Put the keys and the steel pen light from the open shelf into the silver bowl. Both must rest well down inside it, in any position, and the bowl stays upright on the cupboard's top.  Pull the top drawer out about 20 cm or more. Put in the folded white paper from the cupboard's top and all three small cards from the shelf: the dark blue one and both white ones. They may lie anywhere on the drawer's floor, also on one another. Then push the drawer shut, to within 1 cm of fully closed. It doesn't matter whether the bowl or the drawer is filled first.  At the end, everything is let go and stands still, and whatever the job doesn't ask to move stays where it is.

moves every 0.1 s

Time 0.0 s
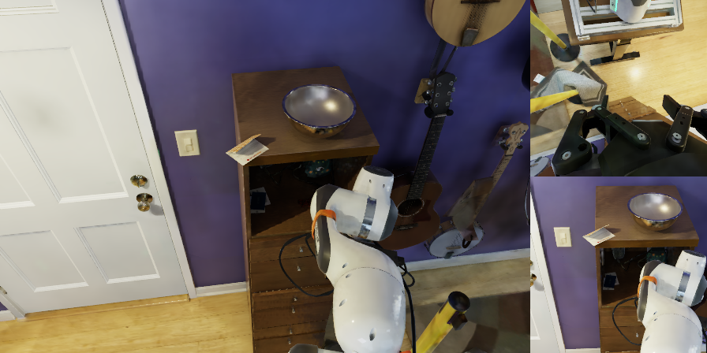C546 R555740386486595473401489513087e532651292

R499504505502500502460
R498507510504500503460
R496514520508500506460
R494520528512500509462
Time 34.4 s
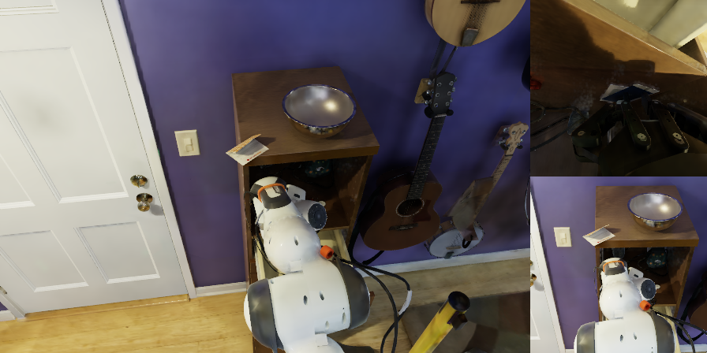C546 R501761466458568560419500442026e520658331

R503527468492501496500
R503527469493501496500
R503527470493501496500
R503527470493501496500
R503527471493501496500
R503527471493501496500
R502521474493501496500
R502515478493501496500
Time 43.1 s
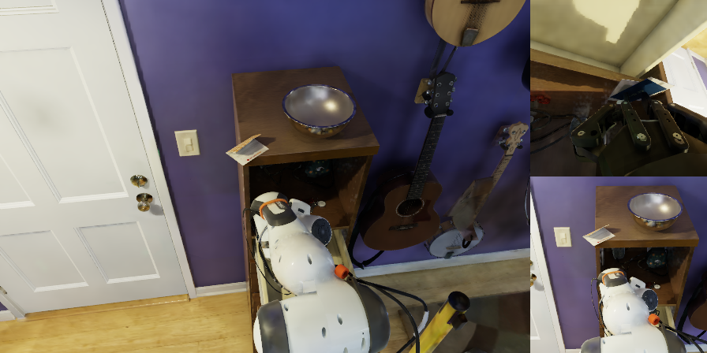C546 R504761450461572557417499444025e525654318

R500484493493503504500
R500478491491504509500
R502475487488505515500
R505474484486505519500
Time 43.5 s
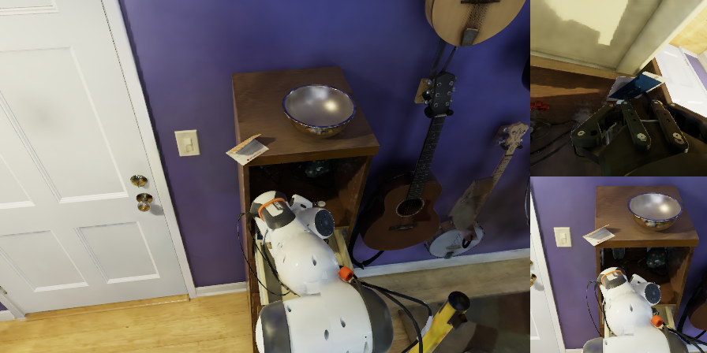C546 R503759449456574551416486448025e526653317

R507477482485506521500
R508481480484506521500
R507485480483506521500
R506488480483506521500
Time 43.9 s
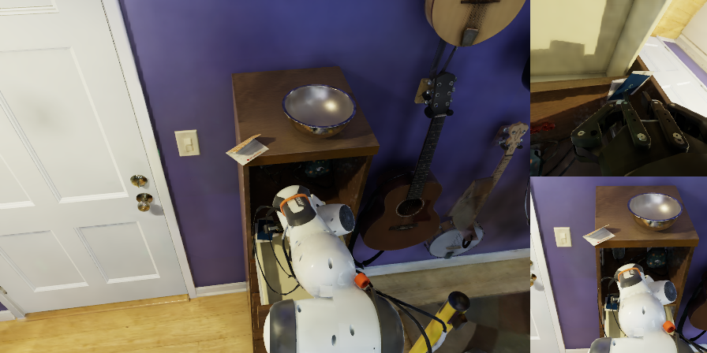C546 R506756445442569543420460456025e529653316

R506490480482506521500
R507492481482506521500
R507493483482506522500
R507495485481506522500
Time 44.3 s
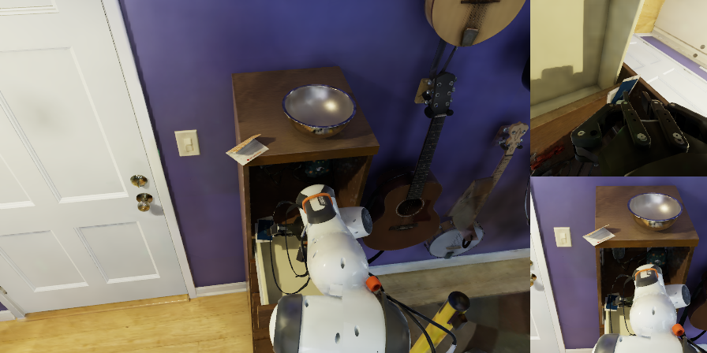C546 R508754439429561535429437468025e531653317

R506497487481507522500
R505499488481507522500
R503502489481507522500
R503505490481506522500
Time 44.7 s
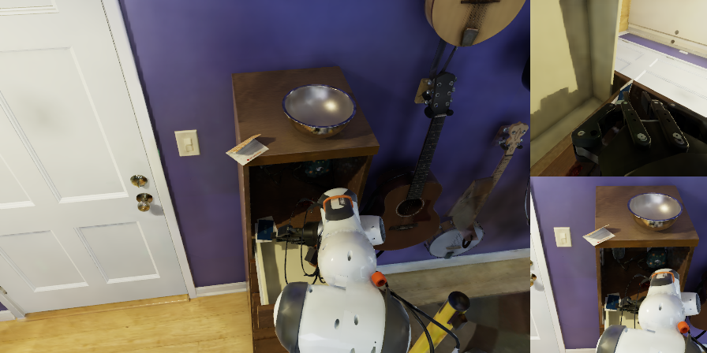C546 R510755435418549530445418483025e533655322

R502512493480506522500
R501518496480506522500
R495522501482505520500
R490524506483504517500
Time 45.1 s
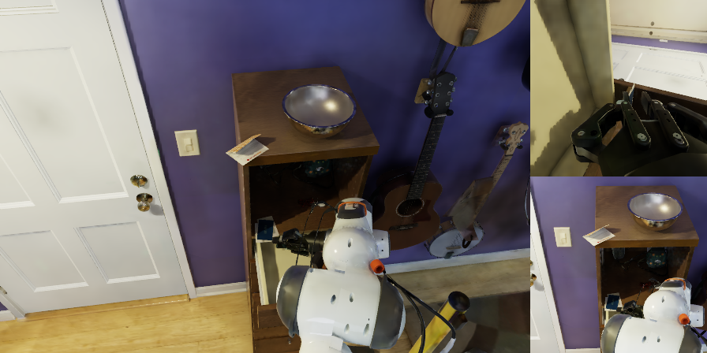C546 R511760434411535528463407499025e534658331

R490517506487503512500
R486508509491501507500
R484499510493501504500
R482494510495500502500
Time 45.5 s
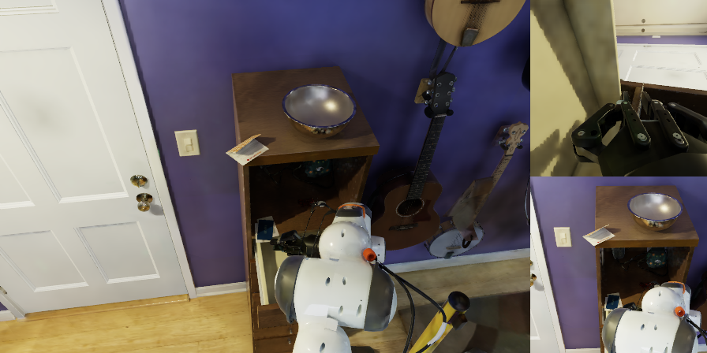C546 R509765437409530528470405505025e533662339

R483492507495500501500
R485494505495500501500
R486496504495501500500
R486498504496501500500
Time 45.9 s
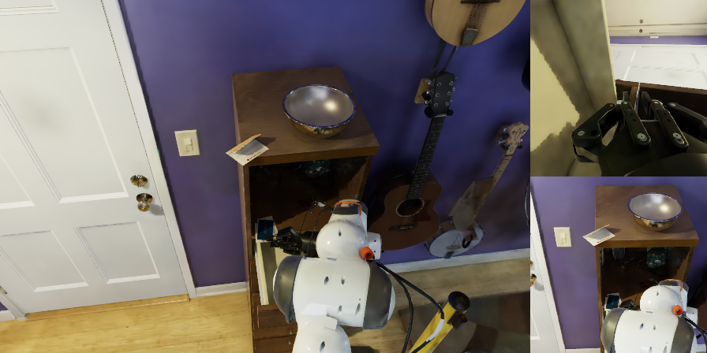C546 R506764438408529527471404505025e533662339

R486499505496501500500
R485500505495501499500
R488500504495501499500
R490501503495501499500
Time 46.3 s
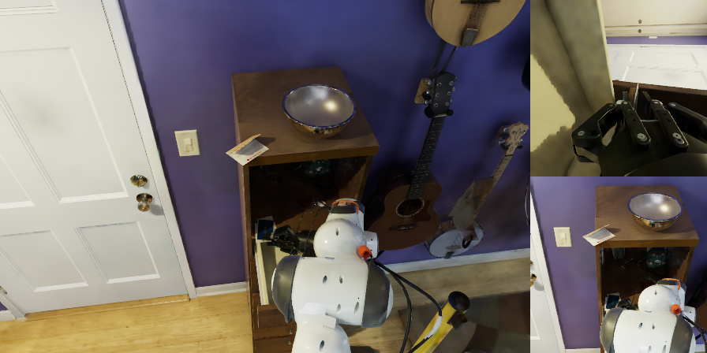C546 R504763440408528527472404505025e532663340

R493500502495501499500
R494500501495501499500
R494500501496501499500
R494500500496501499500
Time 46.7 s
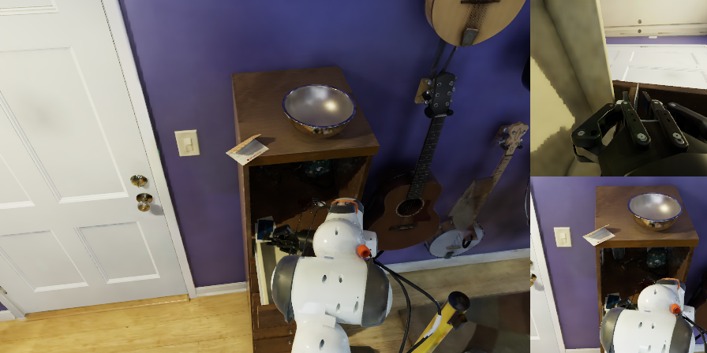C546 R503764440408528526472404506025e532663340

R495500500496501498500
R496499499497501499500
R498498499
R499497498
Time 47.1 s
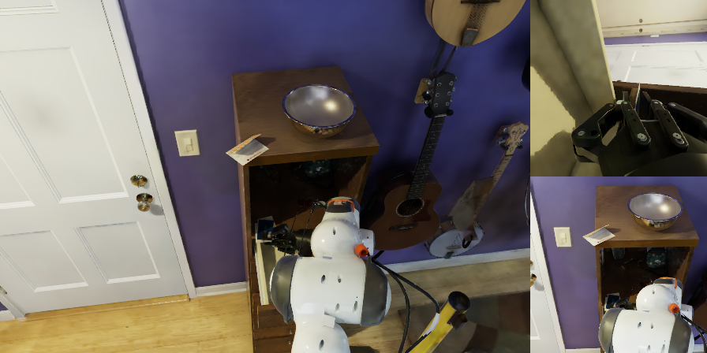C546 R502764441408530526471405509025e531663340

R501497497
R501497497
R501499497
R500500496
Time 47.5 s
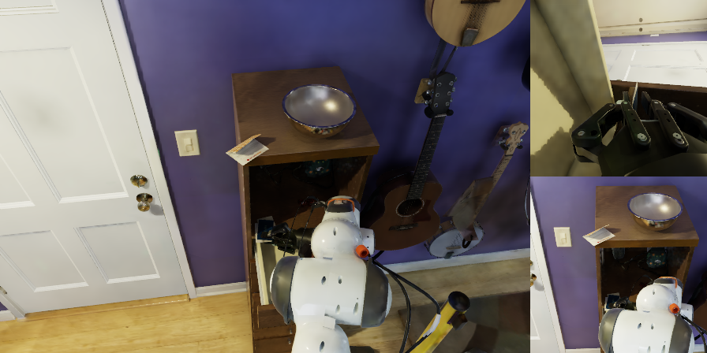C546 R502763441408530527471405509025e531663340

R500501496
R500501496
R501501497
hold
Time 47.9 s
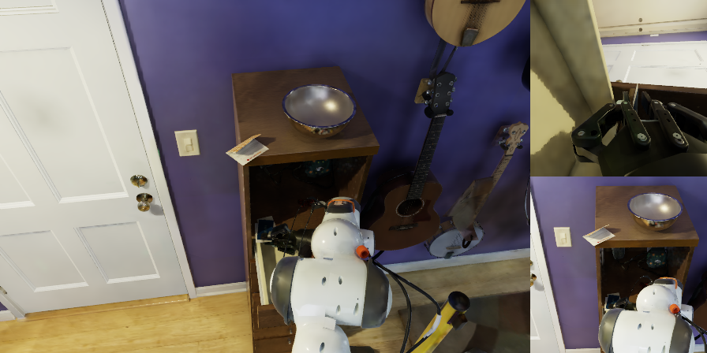C546 R502763440408530527472405509025e531662339

hold
hold
hold
R501500500501499499475
R501500500501500499475
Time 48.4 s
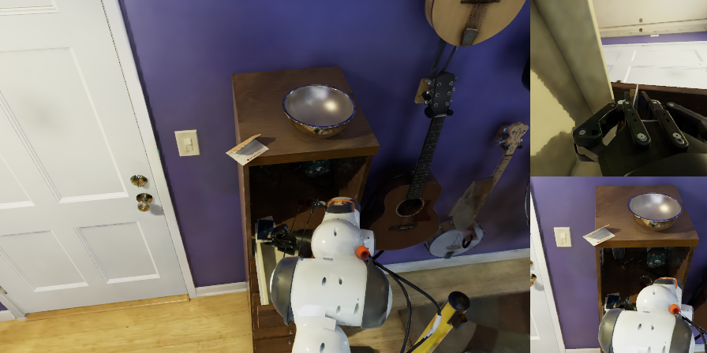C546 R502763440408530527471405509017e531662339

R501500500501500499478
R500500500501500500487
R501504500500500499494
R501510499
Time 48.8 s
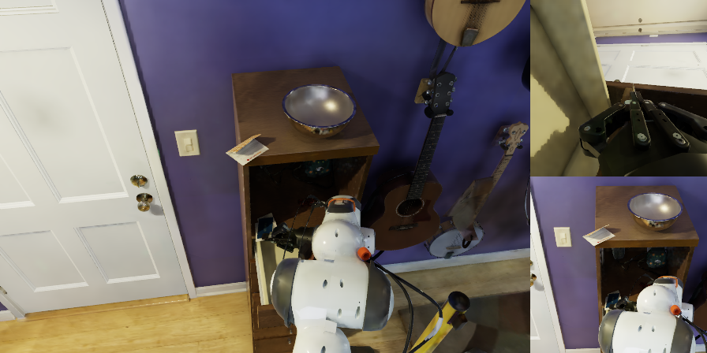C546 R501761440408530527471405508003e532661338

R501502499
R501495499
R503484497
R505473495498499498497
R515472485498496495497
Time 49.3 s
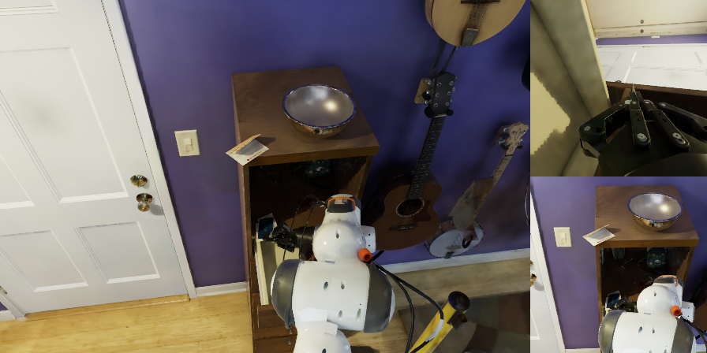C546 R502760439409532525469405508003e532661336

R524472477498494493497
R528475475499494493497
R531480472499494493497
R530484468498492492497
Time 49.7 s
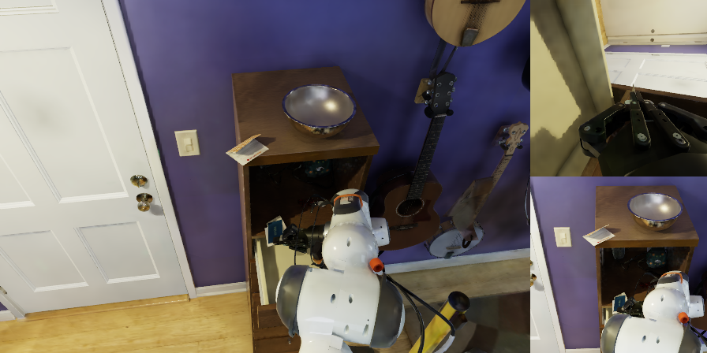C546 R512757432411542519458409506003e534658330

R530487464498491492497
R521486472498493495498
R518497475498492494498
R515510477497490493498
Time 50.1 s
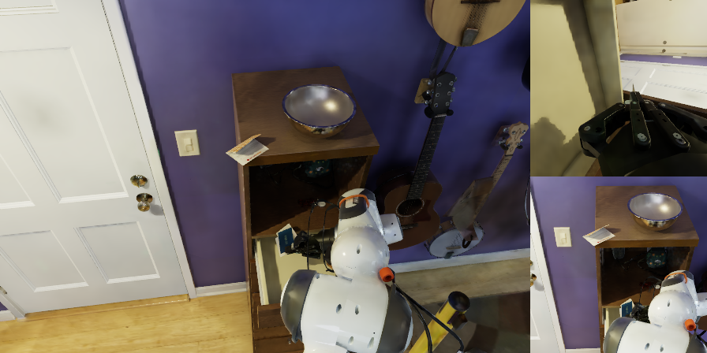C546 R520758424415552511448415504003e535656326

R514518478497489491498
R509528486498489492498
R505536495499490492498
R502541501500491492498
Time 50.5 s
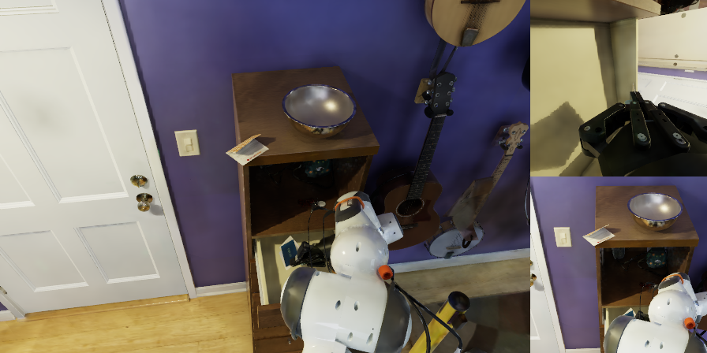C546 R524767418420560502440420501003e535657328

R499534505500493494498
R495530509500494495498
R494524512500495497498
R494520513501496497498
